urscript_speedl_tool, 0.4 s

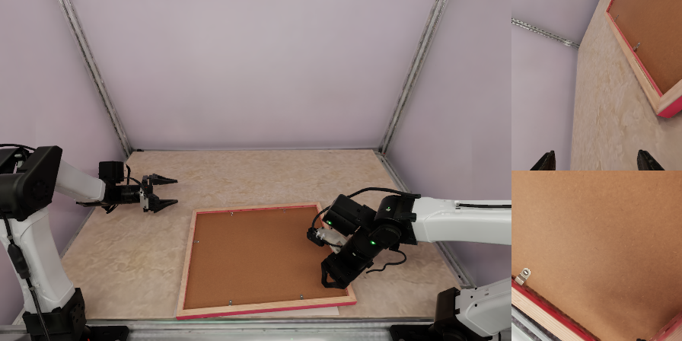R 183 582 296, -28 96 1, 75 22 62, 47. L -269 555 567, 93 21 30, -5 88 -47, 59. Camera 649, 0 64 77, 100 1 0

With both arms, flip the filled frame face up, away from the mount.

speedl(in_tool([-0.027, -0.051, 0.010, 0.16, 0.19, -1.26]), a=5) # right
rq_move(120) # right
speedl(in_tool([-0.006, 0.044, 0.014, 0.00, 0.01, -0.10]), a=5) # left
rq_move(87) # left
